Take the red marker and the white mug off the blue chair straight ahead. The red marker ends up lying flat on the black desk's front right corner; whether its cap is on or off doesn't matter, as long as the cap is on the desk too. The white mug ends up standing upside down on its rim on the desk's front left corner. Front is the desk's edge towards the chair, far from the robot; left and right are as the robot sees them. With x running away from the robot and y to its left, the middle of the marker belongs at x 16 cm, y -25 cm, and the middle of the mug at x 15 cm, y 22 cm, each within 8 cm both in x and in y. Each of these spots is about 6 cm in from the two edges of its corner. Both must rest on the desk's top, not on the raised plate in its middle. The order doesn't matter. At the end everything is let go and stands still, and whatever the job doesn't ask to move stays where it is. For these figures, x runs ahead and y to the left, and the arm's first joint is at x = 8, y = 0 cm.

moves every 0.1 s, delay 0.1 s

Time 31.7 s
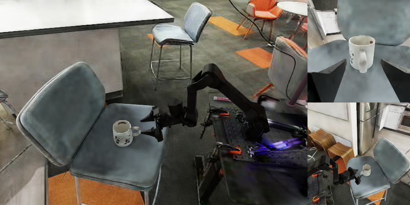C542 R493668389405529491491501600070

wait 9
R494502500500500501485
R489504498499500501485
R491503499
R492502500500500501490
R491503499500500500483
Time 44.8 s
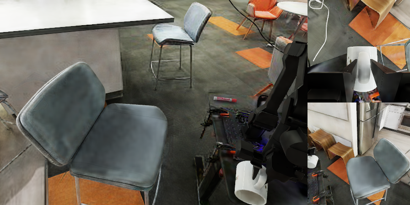C542 R587628308486594470410501543026

R502500503481500509500
R501500503481500509500
R501500503481500510500
R502502504482499509500
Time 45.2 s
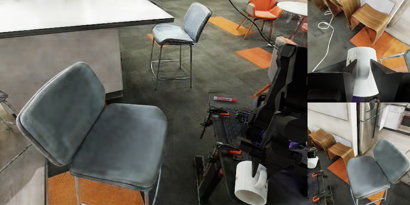C542 R587628309476583449410500543026

R502501504482500509500
R502501503482500509500
R502501503482500509500
R500501502489500505500
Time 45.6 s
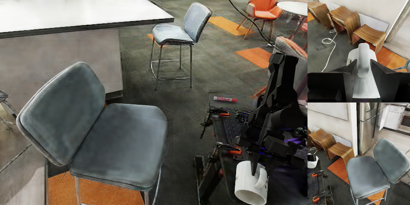C542 R588629310466560428410500543026

R501500501492500503500
R501499501491500504500
R501500501494500503475
R500500501498500501475
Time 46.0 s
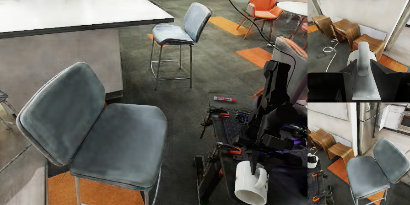C542 R588629311463548421410500543021

R500500500500500500486
R499499500500500500487
R500500500500500500487
hold
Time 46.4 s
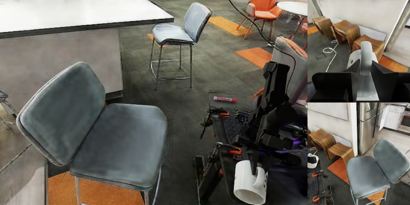C542 R588629311462548421410500543014

R500496500
R500493500
R500490500
R500488499
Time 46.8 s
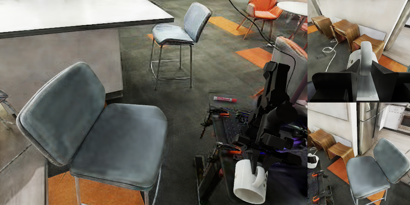C542 R588629311462549421410500543014

R500492499
R499495499
hold
R500498500
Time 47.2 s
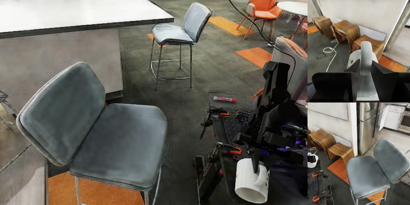C542 R588626311462549421410500543014

hold
R500498499
hold
hold
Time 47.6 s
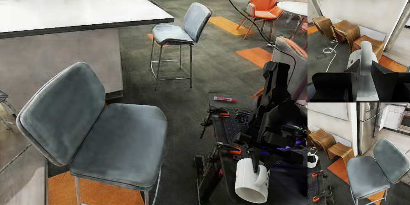C542 R588626311462548421410500543014

hold
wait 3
R499500499504500498490
R499498497508500497490
R497498496513500494490
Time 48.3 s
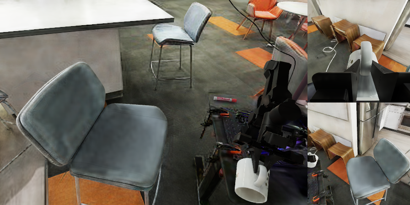C542 R588626311463551422410500543014

R498498495517500492490
R496498495518501491490
R498499494518500491490
R497501495518501491490
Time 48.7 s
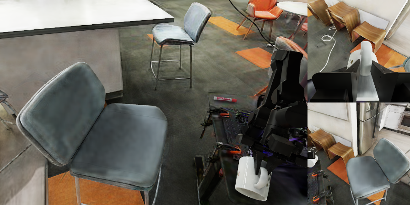C542 R587624309469571436410500543014

R498500495518500492490
R498502496518500491490
R498503496518500491490
R498505497518500491490
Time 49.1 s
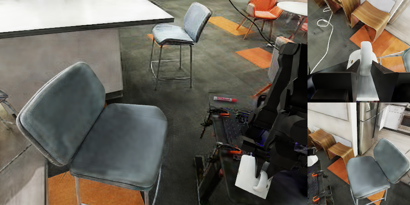C542 R586624307479587456410500543014

R498506497518500492490
R499507498519500492490
R499508498519500491490
R499509499518500491490
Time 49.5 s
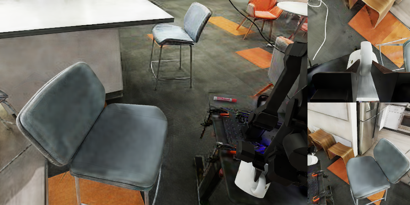C542 R585626305490597479410500543014

R500511499518500491490
R500512500518500491490
R501513500519500491490
R501514501518501491490
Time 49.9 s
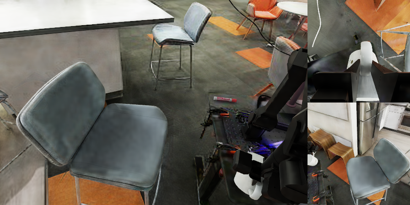C542 R585630305501600504410500543014

R501516502518501492490
R500510502512500495490
R500510502510500495490
R501513502512500494490
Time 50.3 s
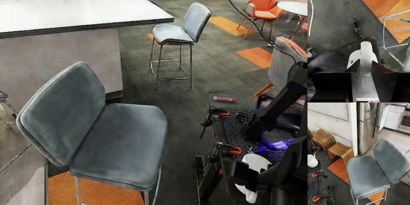C542 R585635304511597523410500543014

R501514502512500494490
R501513502510500495490
R501512502508500496490
R500510502505500498490
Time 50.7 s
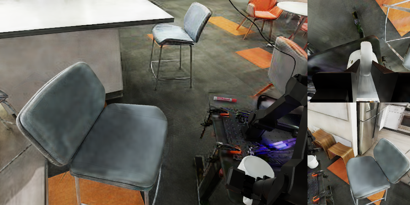C542 R585640304517592536410500543014

R500507502
R501504502502500499527
R502502502502500499527
R502502502501500499524
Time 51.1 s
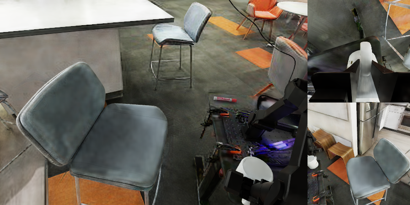C542 R585642304518591538410500543027

R501501502
R501501502
hold
hold
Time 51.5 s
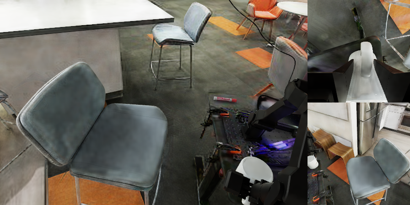C542 R585642305518591538410500543040

hold
R499496497
R497491493499500501500
R496489493498500502500
R497488493496500502512
R497487494495500502512
